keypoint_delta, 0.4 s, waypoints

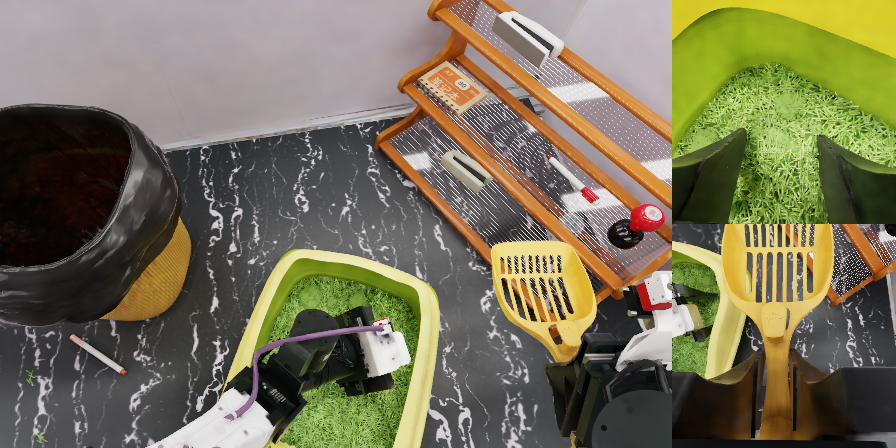R 230 445 64, -1 65 76, 100 0 1, 24. L 61 706 139, 81 48 33, 28 17 -94, 65. Camera 743, -1 89 45, 100 1 0

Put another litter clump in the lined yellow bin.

R500500500524500500476500500 L499501499498501503500503495
